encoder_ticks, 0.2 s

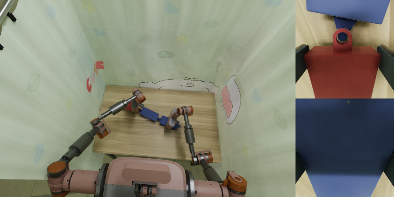R joints 128 -96 -102 -69 11 102 122, 471 -145 36, 4 15 -99, -96 27 0, 72. L joints -136 -100 149 -51 -34 87 53, 565 120 60, -1 1 -100, -98 22 1, 72. Camera 24 -4 1399, 43 3 -90, 8 -100 1
3500,953,884,1266,2170,3211,3438,72,496,907,3738,1470,1664,3043,2652,72

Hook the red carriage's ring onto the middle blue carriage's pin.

3500,953,884,1266,2170,3211,3438,55,502,907,3738,1476,1668,3030,2654,54
